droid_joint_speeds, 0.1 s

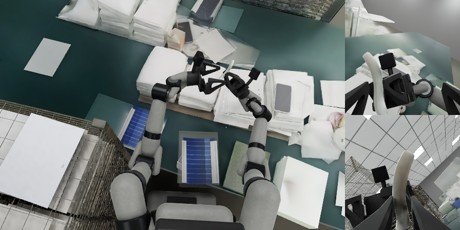R joints -16 6 15 -69 53 42 -84, 583 -139 338, 32 68 66, 77 23 -60, 21. L joints -15 -5 -8 -105 14 49 -61, 548 -104 382, 18 -98 -1, -92 -17 35, 89. Camera 25 52 1212, 38 2 -92, 5 -100 0

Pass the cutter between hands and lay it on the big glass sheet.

[0.00, 0.00, 0.00, 0.00, 0.00, 0.00, 0.00, 1.00, 0.45, -0.16, 0.26, -0.07, 0.09, 0.21, 0.12, 0.01]
